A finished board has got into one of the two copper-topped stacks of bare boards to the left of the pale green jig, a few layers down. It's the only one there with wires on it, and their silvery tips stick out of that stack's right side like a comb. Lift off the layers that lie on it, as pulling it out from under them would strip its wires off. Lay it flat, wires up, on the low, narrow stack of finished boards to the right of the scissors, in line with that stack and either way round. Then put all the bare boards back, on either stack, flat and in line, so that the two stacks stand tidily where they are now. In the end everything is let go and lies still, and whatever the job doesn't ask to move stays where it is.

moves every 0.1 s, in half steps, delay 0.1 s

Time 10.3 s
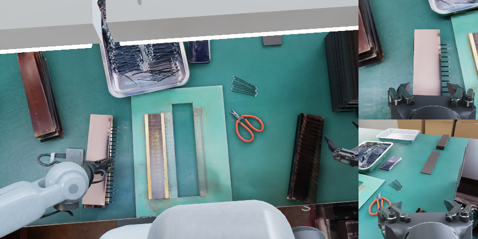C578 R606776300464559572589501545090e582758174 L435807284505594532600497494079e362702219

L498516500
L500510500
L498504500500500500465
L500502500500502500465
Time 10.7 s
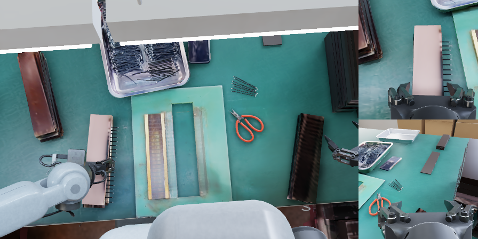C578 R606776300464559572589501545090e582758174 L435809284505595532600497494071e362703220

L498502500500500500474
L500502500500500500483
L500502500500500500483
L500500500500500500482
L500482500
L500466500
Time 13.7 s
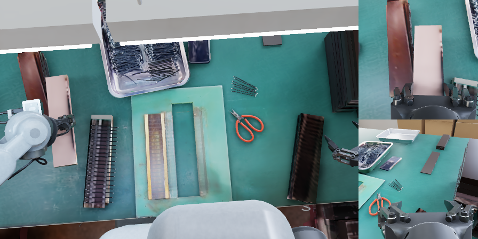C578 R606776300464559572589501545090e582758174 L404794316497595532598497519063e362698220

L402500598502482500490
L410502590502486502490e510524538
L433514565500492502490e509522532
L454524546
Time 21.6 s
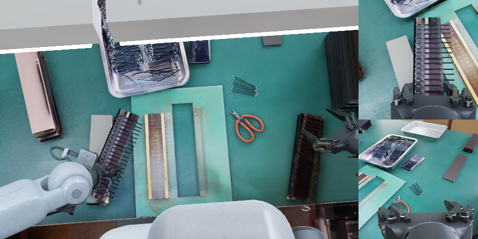C578 R581767306450568554574500568090e607743180 L450798283518595526589496454064e363699226

R365490516491456484500e683312574 L564478557502550500490
R366522496487454479500 L560490553502554502490
R364530496489454479500 L554496556504554504490e552416636
R366532498493456482500e582370676 L558500555502552504490e562430627
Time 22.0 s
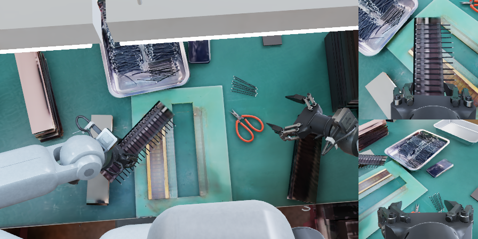C578 R554767310444575537553498585090e632716200 L467795293528594519565495424064e370690248

R370538494495454480500 L558502557502550504490
R372548490493454480500 L560502557502550502490
R382554491493456478500 L562504555502552502490
R382564493493454474500e381274787 L558502555502546502490e588446586
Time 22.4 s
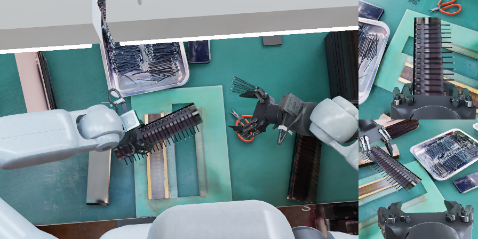C578 R530772311443579521530496595090e636686239 L482795301533594507532496405064e384680269

R364574486493450472500e337344777 L552502550502540502490e593440576
R359572484493450476500e327412737 L530502541502530504490
R365564480493454482500 L521502533502522502490
R405546484495466488500 L511502521500512500490
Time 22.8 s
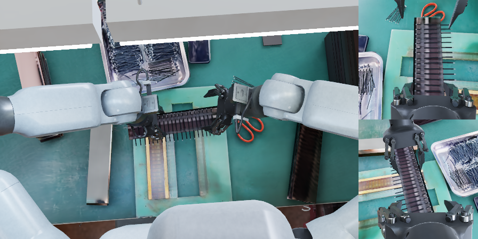C578 R506783310452587503502498600090e616663276 L492794308533594500509497400064e398671281

R438530489496478492500 L505502512500506500490e541462518
R464516496500488494500 L500504506e539456514
R478508499500494496500 L492502506
R492504500 L492504506
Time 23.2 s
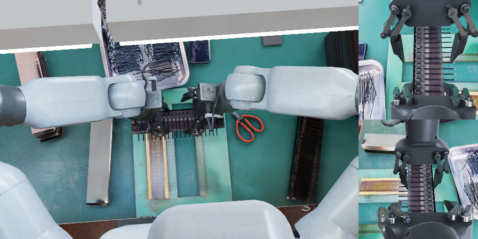C578 R498787308456589497491499600090e602662289 L493795309533594499506497400064e404667284

L496502504e508492502
Le506494502
hold
hold
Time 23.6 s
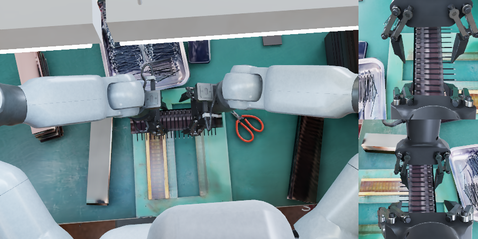C578 R497787308456590497491499600090e600663289 L492795309533594499506497400064e404666284

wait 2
R500506500500500500490
R500512500500500500490
R500524498500500500493
R500532498
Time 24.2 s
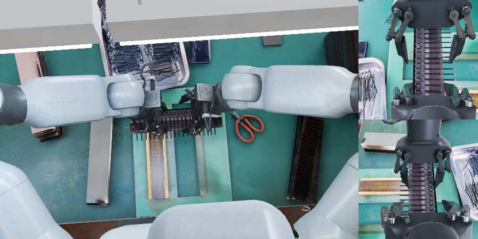C578 R497789309456590497491499600081e600664290 L492795309533594499506497400064e404666284

R502530498
R502522498
R502514500
R502508500
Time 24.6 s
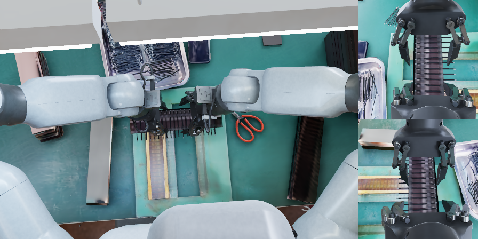C578 R497794308456590496491500600081e599666292 L492795310533594499506497400064e404666284

R500504500500500502464
R500502500500500502464
R502502500500500500474
R502502500500500500482
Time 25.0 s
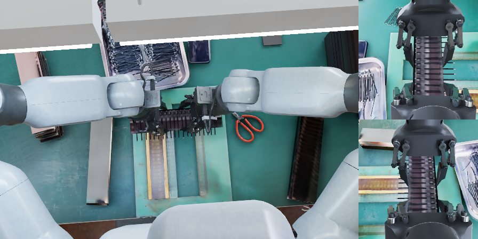C578 R497794308455589496491499600064e599667292 L492795309533594499506497400064e404666284

R502502500500500500482
R502502500500500500482
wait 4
L500500500500500500516
L500500500500500500516
L500500500500500500514
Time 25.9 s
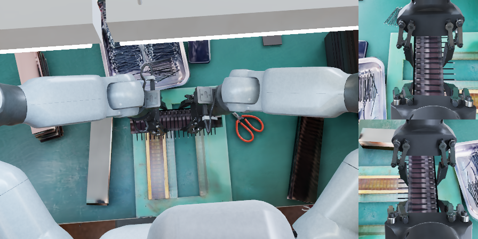C578 R498795308456590496491500600064e599667292 L492795310533594499506497400075e404666284

R496494502
R496494502
R496496502
R498496500
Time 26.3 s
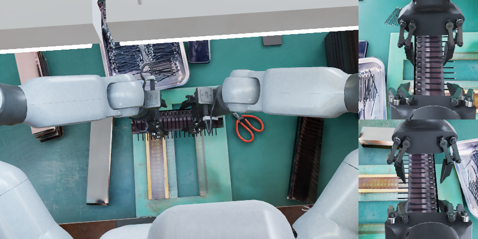C578 R498795308455589496491500600064e599667292 L492795310533594499506497400079e404665283

L494482500
L488466497
R514502499500512500490 L474438497
R532504495500524500490 L464420492e478428453
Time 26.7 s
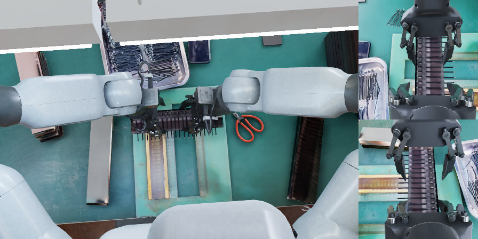C578 R498794309455589498494499600064e602667289 L490788309533594499506497400079e402660280

R573508485498548500490 L466430496e486430455
R603510481498568500490 L470452495
R617514471498576502490 L480476493
R616514467498576502490 L488486495
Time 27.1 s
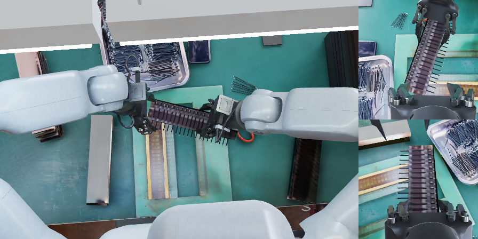C578 R516796308459589518535497594064e617672277 L484777310533594500506497400079e400650274

R614516463496576502490 L496496494e518476499
R612518461496578502490 L498500496e524474501
R612520461498578502490 L496502498
R612522457498576502490 L496502498
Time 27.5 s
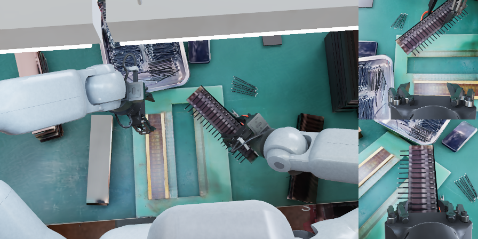C578 R539799304474589537579497561064e633682257 L484777309533594499506497400079e401647273

R610524455496576504490
R610526455496578504490 Le516486501
R600526456496570502490 Le518482503
R588524456496560500490
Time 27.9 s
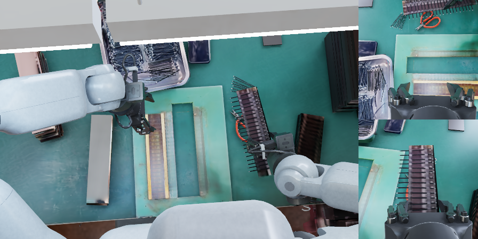C578 R562803298495589545599500512064e639688242 L484777309533594499506497400079e402646273

R566518467498546500490
R547516474498534500490
R527510483498518500490
R515506489498508500490
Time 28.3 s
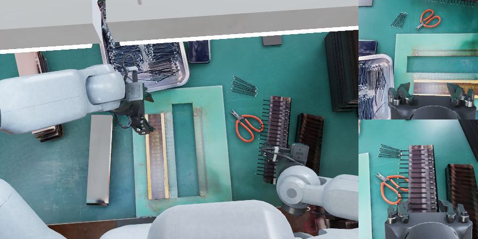C578 R572805293506589545599500487064e640689238 L483777309533594499506497400079e403645273

R508504494 Le514488501
R504504496 Le512490501
R504502498
R502502496
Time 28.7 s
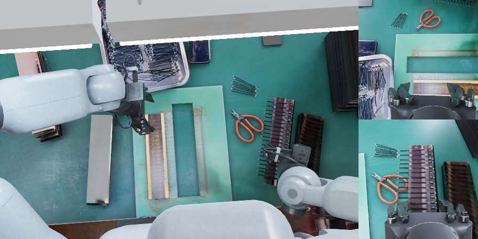C578 R573806293507589544599500485064e640690237 L483777309533594499506497400079e405644273

Re498500508
hold
hold
hold
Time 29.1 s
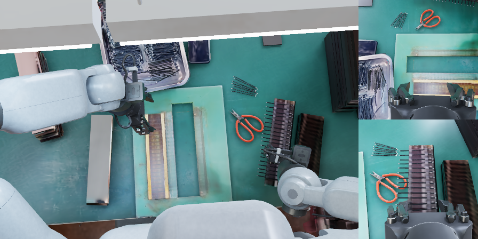C578 R573806292507590544599500485064e640689238 L483777309533594499506497400079e405644273

hold
hold
R514502495e506508464
R531504489e512520412
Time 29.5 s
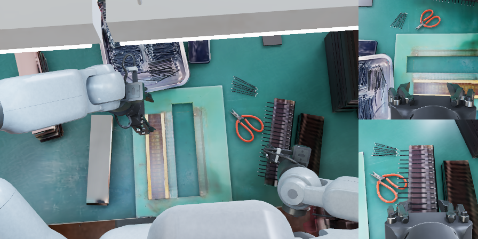C578 R573806292506590544599499487064e640690231 L483777309533594499506497400079e405644273

R569510473
R602516455500506498490
R612524447498512498490e462526268
R602526455498510500490e456512324
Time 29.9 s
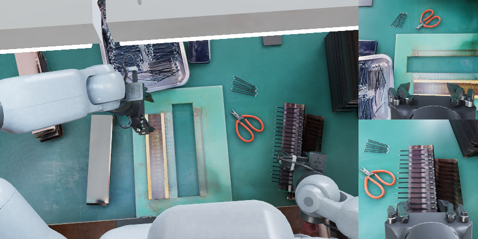C578 R587808286506590544599498490064e640693205 L483777309533594499506497400079e405644273

R569528473502510502490
R551530480500506498490
R521526487
R508516492
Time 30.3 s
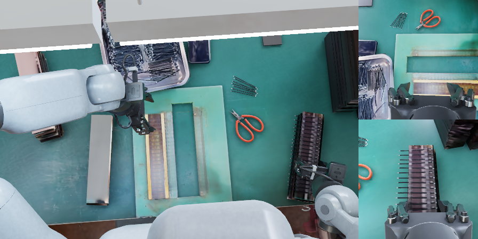C578 R598814282508589544599499485064e636694189 L483777309533594499506497400079e405644273

R500508498
R498506502
R498504502500500500517
R500502500500500500517
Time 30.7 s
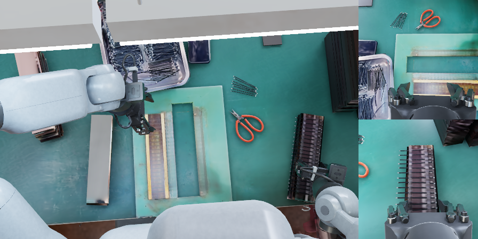C578 R597815282507589544599499486065e636694189 L483777309533594499506497400079e405644273

R500500500500502500514
hold
hold
hold
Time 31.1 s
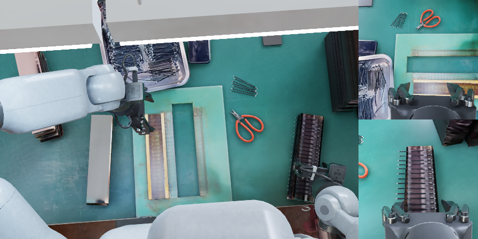C578 R598815282508589544599499485079e636694189 L483777309533594499506497400079e405644273

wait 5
R500486500
R500472500
R508450500
R514434499
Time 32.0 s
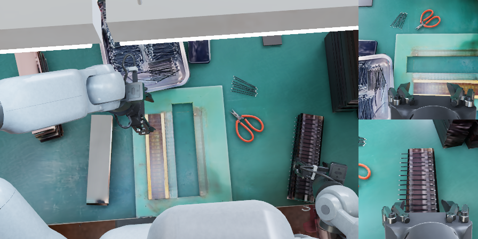C578 R597810282507590544599499486079e635693185 L483777309533594499506497400079e405644273

R516440501
R516454501
R512474499
R510486498
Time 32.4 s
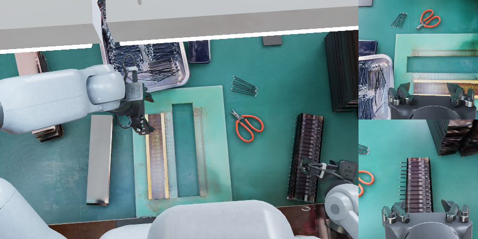C578 R599800283508589544599499485079e631690178 L483777309533594499506497400079e405644273

R504496496e500482502
R502498498e504484506
hold
hold
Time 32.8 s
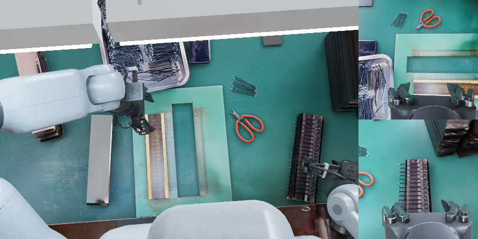C578 R600800283508589544599499485079e631688178 L483777309533594499506497400079e405644273

hold
hold
hold
hold
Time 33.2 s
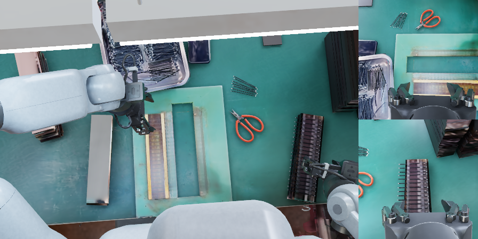C578 R600800283508589544599499485079e631688178 L483777309533594499506497400079e405644273

hold
hold
hold
hold
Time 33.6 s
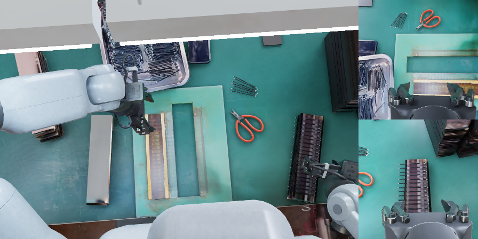C578 R600800283508589544599499485079e631688178 L483777309533594499506497400079e405644273

hold
hold
hold
hold
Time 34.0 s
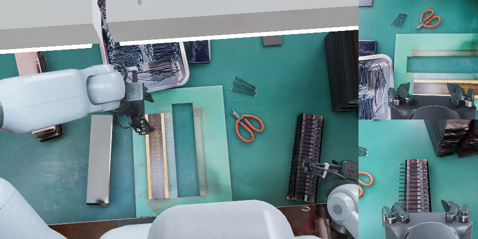C578 R600800283508589544599499485079e631688178 L483777309533594499506497400079e405644273

done
